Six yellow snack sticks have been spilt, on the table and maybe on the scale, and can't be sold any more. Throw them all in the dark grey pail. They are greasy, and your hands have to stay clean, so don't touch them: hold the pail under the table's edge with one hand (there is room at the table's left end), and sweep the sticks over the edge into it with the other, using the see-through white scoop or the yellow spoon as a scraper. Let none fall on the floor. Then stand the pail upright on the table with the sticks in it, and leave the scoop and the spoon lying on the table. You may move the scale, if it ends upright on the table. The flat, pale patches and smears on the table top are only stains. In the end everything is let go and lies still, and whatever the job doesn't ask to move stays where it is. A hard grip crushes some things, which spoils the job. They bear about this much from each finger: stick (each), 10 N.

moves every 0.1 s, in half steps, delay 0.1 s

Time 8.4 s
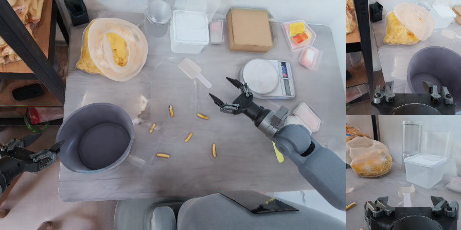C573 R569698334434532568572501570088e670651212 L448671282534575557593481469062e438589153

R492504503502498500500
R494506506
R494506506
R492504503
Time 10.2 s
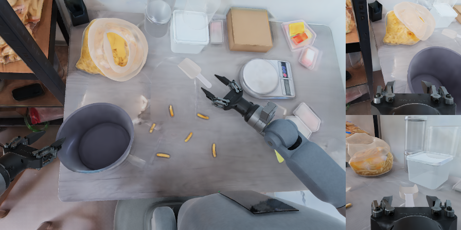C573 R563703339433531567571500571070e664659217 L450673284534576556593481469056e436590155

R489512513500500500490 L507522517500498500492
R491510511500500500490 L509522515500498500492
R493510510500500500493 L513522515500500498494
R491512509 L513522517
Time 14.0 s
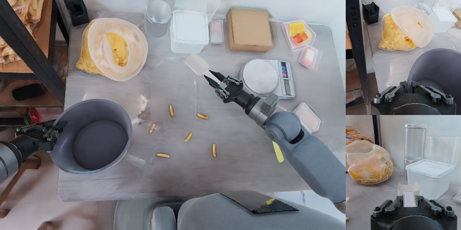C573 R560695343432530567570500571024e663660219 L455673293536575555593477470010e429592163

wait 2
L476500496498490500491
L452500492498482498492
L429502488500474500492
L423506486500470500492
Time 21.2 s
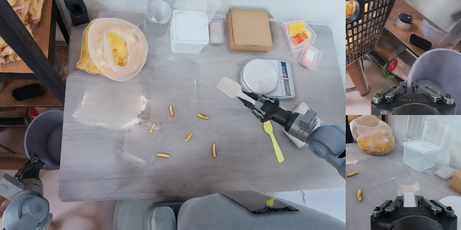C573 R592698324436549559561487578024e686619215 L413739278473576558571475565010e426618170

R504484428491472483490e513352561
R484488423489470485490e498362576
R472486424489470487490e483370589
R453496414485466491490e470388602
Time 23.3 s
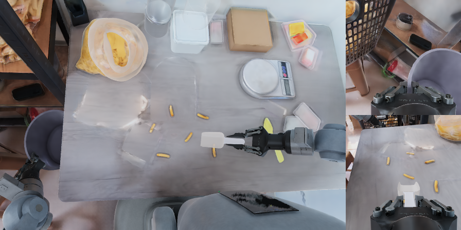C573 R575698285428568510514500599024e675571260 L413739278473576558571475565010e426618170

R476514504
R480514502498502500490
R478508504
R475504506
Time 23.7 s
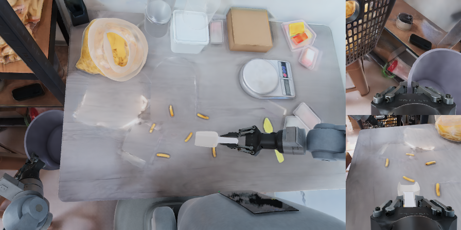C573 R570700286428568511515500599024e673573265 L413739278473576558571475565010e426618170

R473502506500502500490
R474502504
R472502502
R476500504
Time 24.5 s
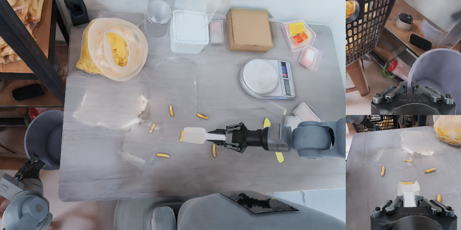C573 R560700289428568512517500598024e668577274 L413739278473576558571475565010e426618170

R473502508
R477502508
R477502510
R475502510500498500490
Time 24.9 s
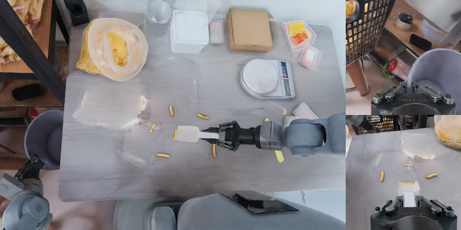C573 R553700290428568512517501599024e663578279 L413739278473576558571475565010e426618170

R473500510
R475502512500498500490
R475502512500496500490
R479502512
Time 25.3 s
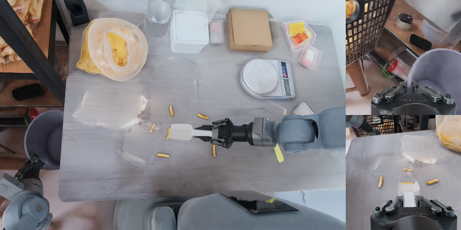C573 R548700291427568511515501599024e660579283 L413739278473576558571475565010e426618170

R477500512502496498490
R475502510
R473500512500496500490
R475502512500494500490
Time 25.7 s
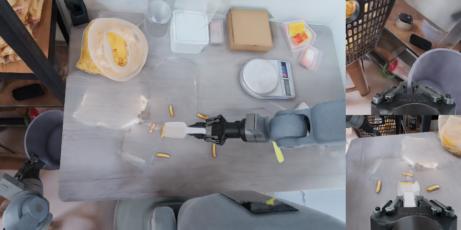C573 R543700293427568509513500599024e655579287 L413739278473576558571475565010e426618170

R475502516502494500490
R477502512500494500490
R475502510500494500490
R475502512500494500490
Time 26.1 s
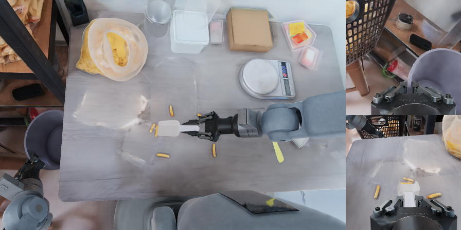C573 R537700295427568505508500600024e650580291 L413739278473576558571475565010e426618170

R473502512500494500490
R473502514502494498490
R473500512502492498490
R475500510500494500490
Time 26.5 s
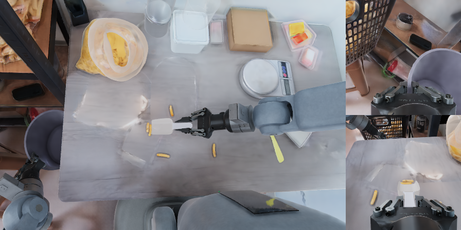C573 R531700297427568502502500600024e645580294 L413739278473576558571475565010e426618170

R477502510500496500490
R475502506500496500490
R471500506500496500490
R471502506500496500490
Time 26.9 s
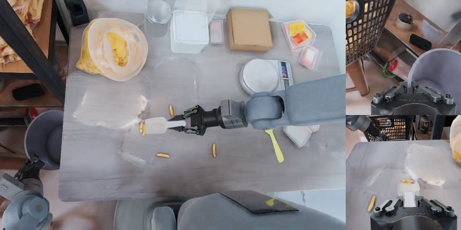C573 R527700298427568499500501600024e641581297 L413739278473576558571475565010e426618170

R471502508500494500490
R475502508
R475500508502498500490
R474500504502498500490
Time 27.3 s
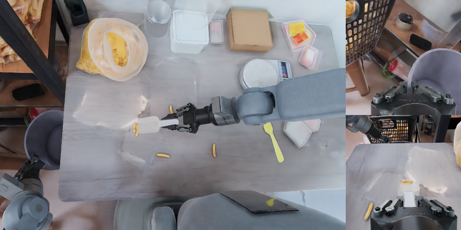C573 R521700298427568497497501600024e636582299 L413739278473576558571475565010e426618170

R472500504500496500490
R472502504
R471502506
R476502502500498500490
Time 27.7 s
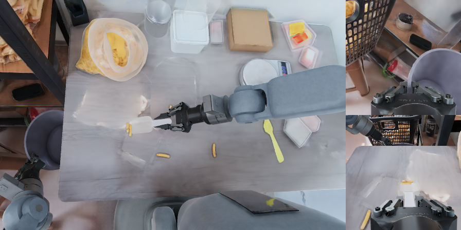C573 R515701298427568495494501600024e632583301 L413739278473576558571475565010e426618170

R476500504
R474500504500498498490
R470500502
R470500502
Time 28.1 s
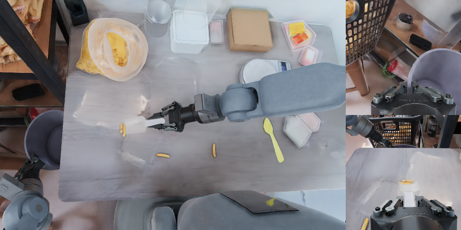C573 R509700298427568494493501600024e627584303 L413739278473576558571475565010e426618170

R472502502502498500490e492520505
R476500502e498522504
R476500502
R474500502
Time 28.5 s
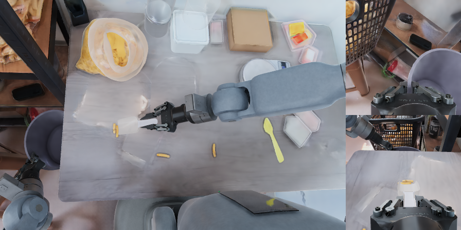C573 R504701298427568494492500600024e624587304 L413739278473576558571475565010e426618170

R470500500
R470500502500498500490e492524505
R470500502e496528504
R476500504
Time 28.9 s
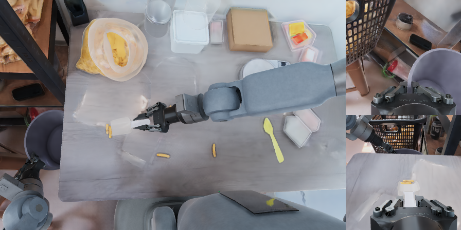C573 R498701297427568493491500600024e621590305 L413739278473576558571475565010e426618170

R476500500
R474502500
R470500500e492528503
R470500502e496534502
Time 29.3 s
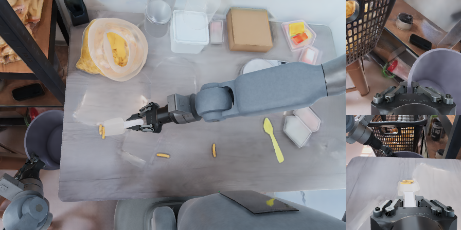C573 R493701297427568493490500600024e618593306 L413739278473576558571475565010e426618170

R470500502
R474500502
R476500500
R474500502e492528501
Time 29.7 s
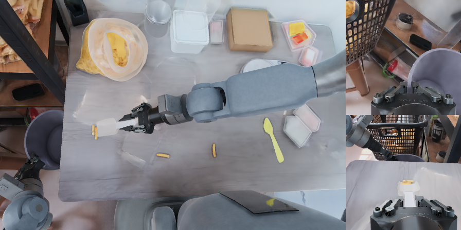C573 R487700296427568493491500600024e616598306 L413739278473576558571475565010e426618170

R470500500e492534499
R470500500
R470500500
R476500502
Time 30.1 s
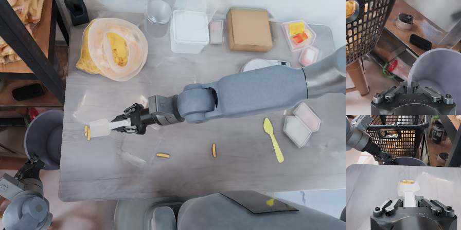C573 R481700295427568493490500600024e613602307 L413739278473576558571475565010e426618170

R476500500
R474502502e486524499
R470502500e486528499
R470500500500502502490
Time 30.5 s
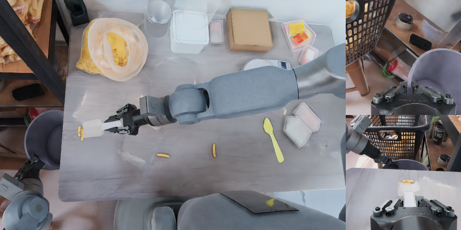C573 R476701295427568493491500600024e609604307 L413740278473576558571475565010e426618170

R470500500
R476502500
R476500500500504498490
R472500502
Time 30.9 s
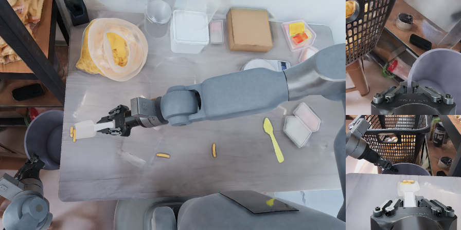C573 R470701294427568494492500600024e605608307 L413740278473576558571475565010e426618170

R468498498
R472502502e482520497
R482502503e492518497
R480502500500504502490
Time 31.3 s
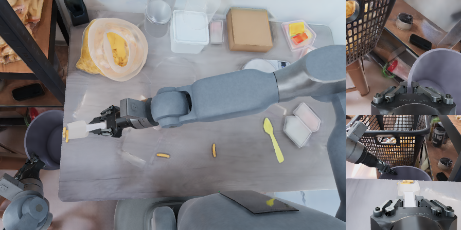C573 R465701293427568494492500600024e600610307 L413740278473576558571475565010e426618170

R476500502
R472500498
R474500502500502500490
R484500503
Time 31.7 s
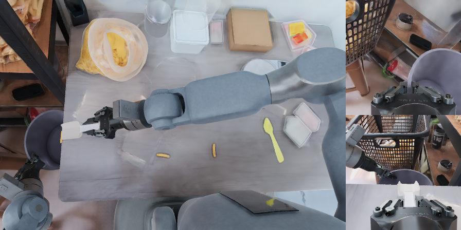C573 R459700293427568496494500600024e597612306 L413740278473576558571475565010e426618170

R490490501
R494478504
R492470501
R494474502500502500490
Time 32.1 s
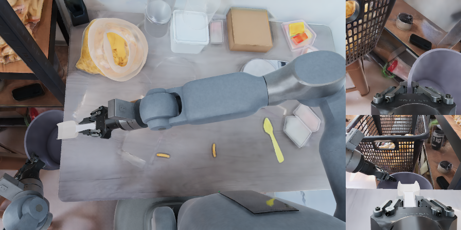C573 R458698292427568496495501600024e597614306 L413740278473576558571475565010e426618170

R500472504
R504472500
R506468504
R506476502e500464506
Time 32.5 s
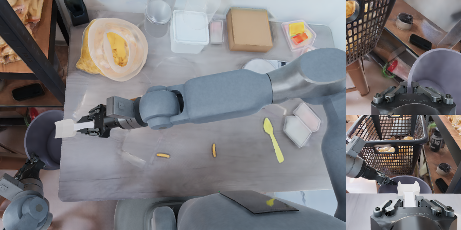C573 R458693292427568496495501600024e598612306 L413740278473576558571475565010e426618170

R504486504e496470504
R502498504
hold
hold
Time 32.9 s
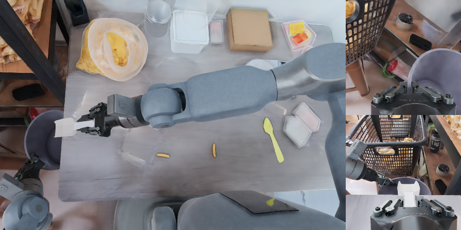C573 R458690292427568496495501600024e599608307 L413740278473576558571475565010e426618170

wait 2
R506500506e504496500
R519500516e520496502
R542500531e544498501
R563500545502502502490e568498499
R582500553e587496495
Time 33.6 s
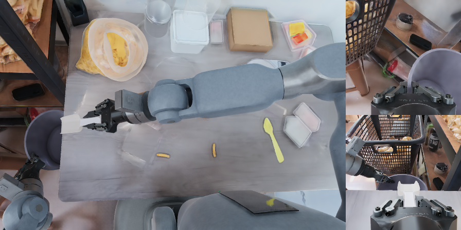C573 R464690297426568496495500600024e604607307 L413740278473576558571475565010e426618170

R604502554e603494488
R620502556e616492479
R634500551502500500490e627490468
R649500542e636488452
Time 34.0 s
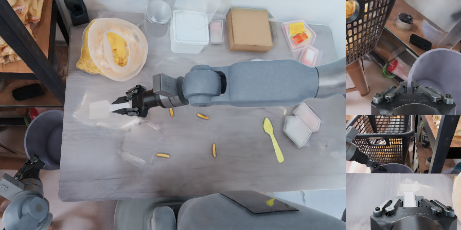C573 R490691310426567498496499600024e630606302 L413740278473576558571475565010e426618170

R660500529502500500490e639486439
R667498515e638484423
R671498497502500496490e634484406
R670498485502500494490e625486393
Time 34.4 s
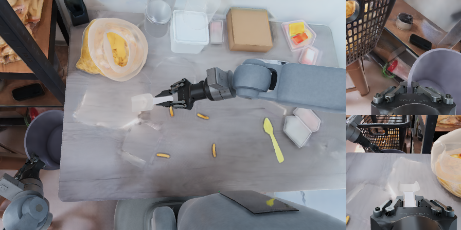C573 R525691315427568499496497600024e657603286 L413740278473576558571475565010e426618170

R663496467500498496490e614486380
R658498454500498494490e600484371
R651500444499500492490e585484366
R638498435498500494490e571486363
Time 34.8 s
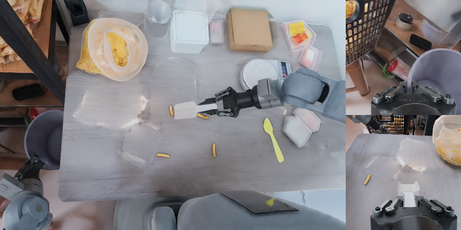C573 R555691308430571498494497600024e677600265 L413740278473576558571475565010e426618170

R624498429499498492490e555488364
R608500426499498492490e540488371
R592498429498500494490e528490378
R580500432497500492490e517492391
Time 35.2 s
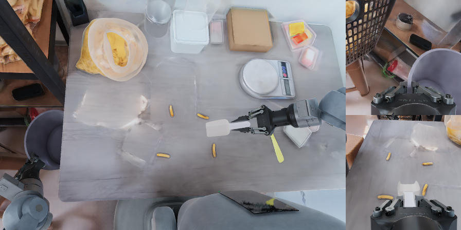C573 R583691292435576497493498600024e688597235 L413740278473576558571475565010e426618170

R563500441498500494490e509492408
R546500449498500496490e504492424
R533500458496500496490e500496446
R518498477e499500468
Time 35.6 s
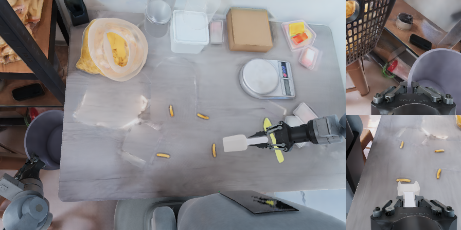C573 R593692282438578495493500600024e689596220 L413740278473576558571475565010e426618170

R506498494e499500486
hold
hold
hold
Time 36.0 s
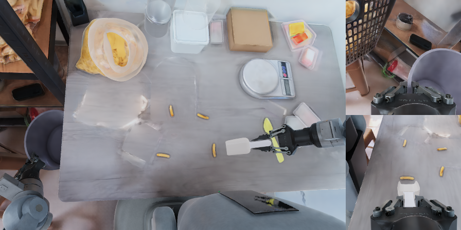C573 R595692281438579495493500600024e689596217 L413740278473576558571475565010e426618170

hold
R498512498502500504490
R496522498501500510490
R498532496497502512490
R500528498497502510490
R494526498497502508490
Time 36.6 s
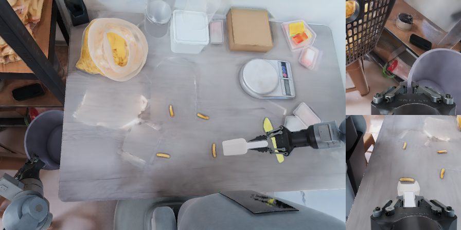C573 R594696280432574496492499600024e689596219 L413740278473576558571475565010e426618170

R486524497497502510490
R482524495497500510490
R488524495497500508490
R482514497
